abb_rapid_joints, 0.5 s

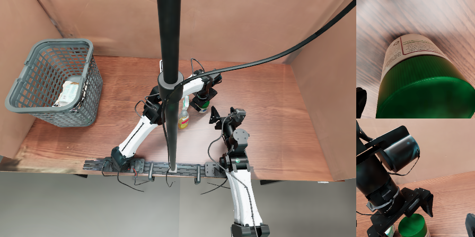R joints 6 0 0 -2 -4 17, 244 -213 209, 99 17 0, 16 -94 -29, 99. L joints -47 144 132 -66 3 -94, 359 -152 69, 9 -19 -98, 71 -67 20, 99. Camera -159 -11 880, 45 0 -89, 4 -100 2
T_ROB_R: MoveAbsJ [5.8,0.3,0.1,-1.7,-3.8,16.9], vmax, fine, tool0;
T_ROB_R: g_MoveTo 99.2;
T_ROB_L: MoveAbsJ [-46.7,144.4,131.7,-66.0,3.3,-94.4], vmax, fine, tool0;
T_ROB_L: g_MoveTo 98.8;

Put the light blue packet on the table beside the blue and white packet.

T_ROB_R: g_MoveTo 99.4;
T_ROB_L: MoveAbsJ [-43.7,138.7,137.3,-78.3,2.3,-89.6], vmax, fine, tool0;
T_ROB_L: g_MoveTo 99.2;
